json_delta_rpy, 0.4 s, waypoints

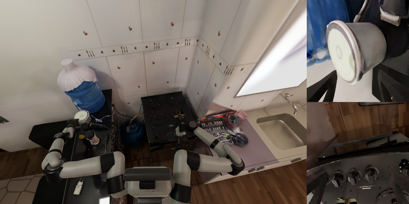R 312 -204 174, 1 -5 -100, 6 100 -5, 89. L 458 587 236, 78 7 -62, -62 -6 -79, 56. Camera -104 -34 1159, 63 1 -77, -2 -100 -3

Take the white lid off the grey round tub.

{"right": {"position": {"x": -0.9, "y": 3.2, "z": 0.0}, "rotation": {"roll": 0.1, "pitch": 0.0, "yaw": 0.0}}, "left": {"position": {"x": 10.1, "y": 0.6, "z": -7.9}, "rotation": {"roll": -0.1, "pitch": -0.3, "yaw": -0.1}, "grip": 0.42}}
